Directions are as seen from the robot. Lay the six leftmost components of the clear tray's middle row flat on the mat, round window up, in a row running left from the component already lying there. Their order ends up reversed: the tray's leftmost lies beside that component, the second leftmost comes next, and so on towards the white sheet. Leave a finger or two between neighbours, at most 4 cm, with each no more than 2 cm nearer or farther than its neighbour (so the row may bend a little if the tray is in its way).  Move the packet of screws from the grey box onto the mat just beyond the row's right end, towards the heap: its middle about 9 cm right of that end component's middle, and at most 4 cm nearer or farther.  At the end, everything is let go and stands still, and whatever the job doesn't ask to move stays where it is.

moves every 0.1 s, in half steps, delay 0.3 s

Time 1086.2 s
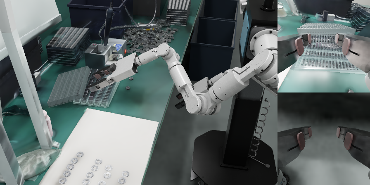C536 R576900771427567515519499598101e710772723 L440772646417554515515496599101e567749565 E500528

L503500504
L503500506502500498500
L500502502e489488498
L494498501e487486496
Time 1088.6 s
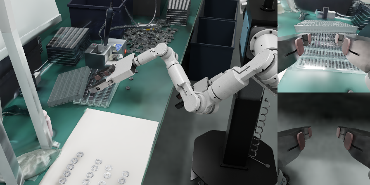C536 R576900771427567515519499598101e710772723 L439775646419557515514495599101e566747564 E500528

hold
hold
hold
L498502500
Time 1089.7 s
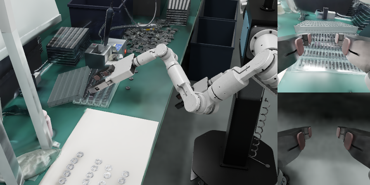C536 R576900771427567515519499598101e710772723 L438775647418556515515496599101e566747564 E500528

L496502501
L496504501
L496504501
L496502501
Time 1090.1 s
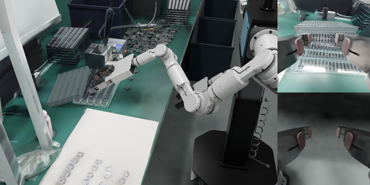C536 R576900771427567515519499598101e710772723 L438775647418556515515496599101e565746565 E500528

hold
hold
L502500500
L504500499
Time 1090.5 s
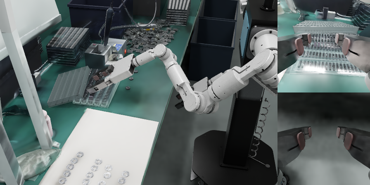C536 R576900771427567515519499598101e710772723 L437776647418556515515496599101e565746565 E500528

hold
hold
L498502500
L496504499
hold
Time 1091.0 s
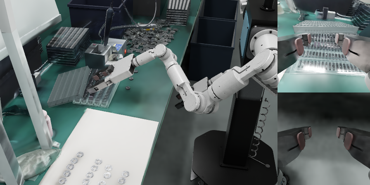C536 R576900771427567515519499598101e710772723 L437776647418556515515495599101e565746565 E500528

hold
hold
L502500500
L504498499
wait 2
L498502500
L496504501
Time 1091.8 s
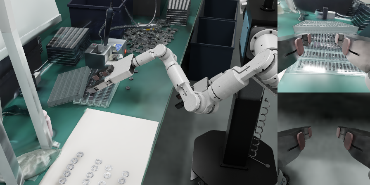C536 R576900771427567515519499598101e710772723 L437776647418556515515495599101e565746565 E500528

hold
hold
hold
L502498500
L504498499
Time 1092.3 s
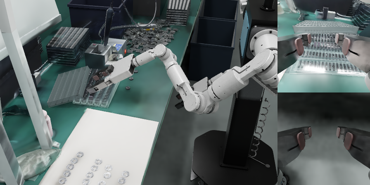C536 R576900771427567515519499598101e710772723 L437776647418556515515495599101e565746565 E500528

hold
hold
L498500500
L496502501
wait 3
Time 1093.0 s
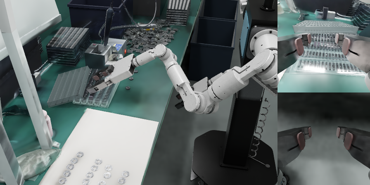C536 R576900771427567515519499598101e710772723 L437776647418556515515495599101e565746565 E500528

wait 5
L502500500
L498494498
L494490501
L492486502
L492486502
L494486501
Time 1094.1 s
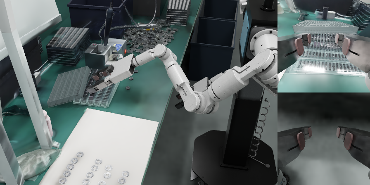C536 R576900771427567515519499598101e710772723 L437776647419556515515495599101e565746565 E500528

L496482501
L500488500
L504494501
L504498501e493494495
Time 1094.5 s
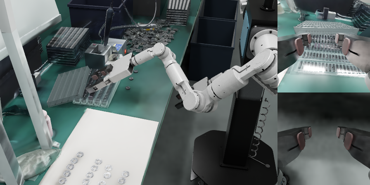C536 R576900771427567515519499598101e710772723 L436774646419557514514495599101e564744565 E500528

L504498499e493494495
L504496497
L504496499
L504498499
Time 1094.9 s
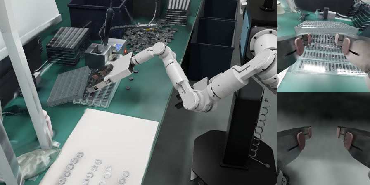C536 R576900771427567515519499598101e710772723 L437774647419557514514495599101e564744565 E500528

hold
L502498500
L504500499
L504500499
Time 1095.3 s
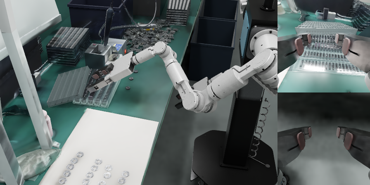C536 R576900771427567515519499598101e710772723 L438773646419557514514495599101e563744564 E500528

L504500499
L506500499
L504500499
hold
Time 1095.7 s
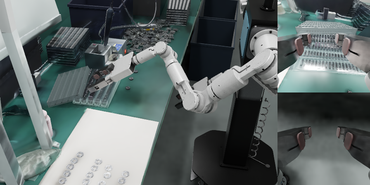C536 R576900771427567515519499598101e710772723 L439773646419557514514495599101e564744564 E500528

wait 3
L500502502
L500504502
L500506502
L500504502
L500506500
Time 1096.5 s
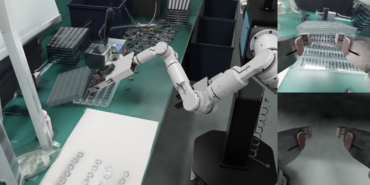C536 R576900771427567515519499598101e710772723 L439773646419557514514495599101e564745564 E500528

L500506500
L500504500
L500504500
L500504500
L500506500
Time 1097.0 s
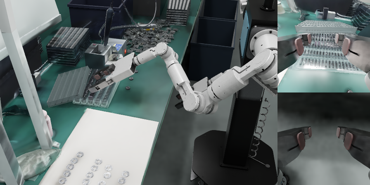C536 R576900771427567515519499598101e710772723 L439774646419557514514495599101e564745564 E500528

hold
L500504500
L500504500
hold
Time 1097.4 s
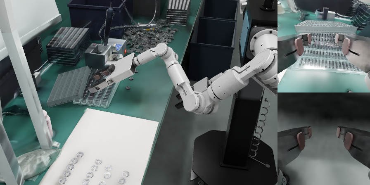C536 R576900771427567515519499598101e710772723 L439774647419556514514495599101e565746564 E500528

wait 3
L498504498499498496500
L495504497499498494500
L496500499499500494500
L496502501498500492500
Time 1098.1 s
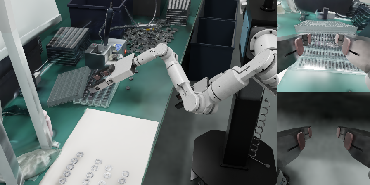C536 R576900771427567515519499598101e710772723 L438775647419557514514496599101e564745564 E500528

L496500501498500492500
L496498501501500494500
L494500501501500494500
L494502501499500494500
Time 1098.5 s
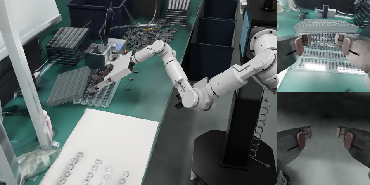C536 R576900771427567515519499598101e710772723 L438775647422561514514496599101e562741567 E500528

L496500501e485478499
L498500500e486484492
L496500499
L496502501
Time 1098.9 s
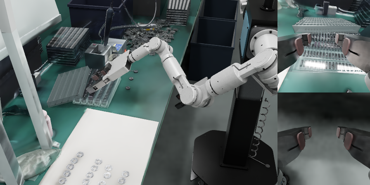C536 R576900771427567515519499598101e710772723 L437775647424564514514496599102e560738568 E500528

hold
hold
L502498500
L504498499
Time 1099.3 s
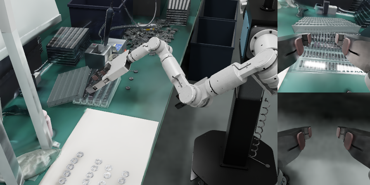C536 R576900771427567515519499598101e710772723 L436776647424564513514496599101e559737567 E500528

hold
hold
L498500500
L496502501
hold
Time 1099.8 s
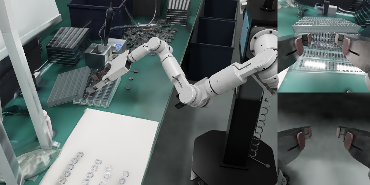C536 R576900771427567515519499598101e710772723 L436776647424564513514496599101e559737567 E500528

hold
L502500500
L504498499
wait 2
L498502500
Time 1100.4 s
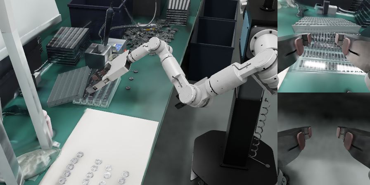C536 R576900771427567515519499598101e710772723 L436776647424564513514496599101e559737567 E500528

L496502501
hold
hold
hold
hold
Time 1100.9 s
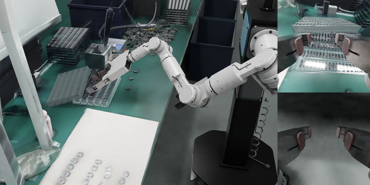C536 R576900771427567515519499598101e710772723 L436776647424564513514496599101e559736567 E500528

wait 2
L500498500499500494500
L502498500498500488500
L500494502498498492500
L498494502
L498500502
L498502500
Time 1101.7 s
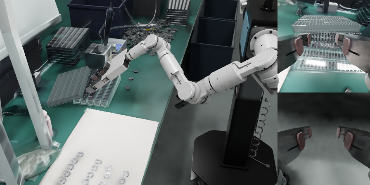C536 R576900771427567515520499598101e710772723 L436776647428568512513496599101e558733569 E500528

Le493494487
Le493494487
L500498498499500496500
L502498500500500490500
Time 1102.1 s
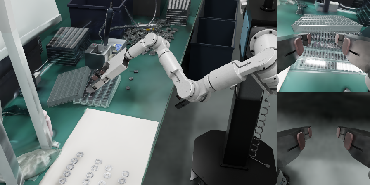C536 R576900771427567515520499598101e710772723 L436776647428568512513497599102e557731570 E500528

L500496502501500494500
L498496500
L498500500
L498502500
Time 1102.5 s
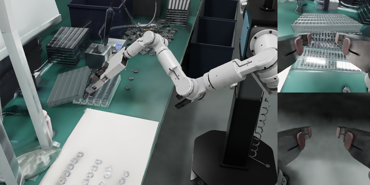C536 R576900771427567515520499598101e710772723 L436776647431571512513496599102e555728570 E500528

hold
Le493492493
L500500500e493486493
L502496500500500498500
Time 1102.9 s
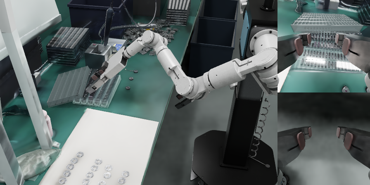C536 R576900771427567515520499598101e710772723 L436776647431571512513496599101e555727570 E500528

hold
hold
L498500500
L496502501
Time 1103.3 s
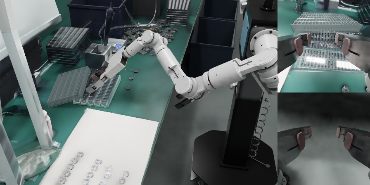C536 R576900771427567515519499598101e710772723 L436776647432572512513496599101e554726569 E500528

hold
hold
hold
hold
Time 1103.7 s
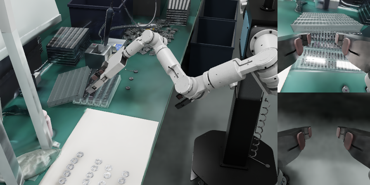C536 R576900771427567515519499598101e710772723 L436776647432572512513496599102e554725570 E500528

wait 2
L502500500
L502498500
L496494501
L492492502
L490488502
L491486504
L492486502
L492484502
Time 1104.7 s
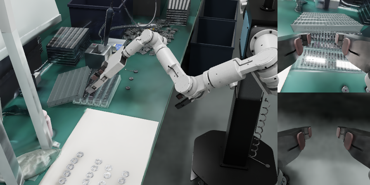C536 R576900771427567515519499598101e710772723 L435776647432573512512496599101e554724570 E500528

L501484494501502514491
L509482484503502528492
L512494489502502518500
L513506485501502516492
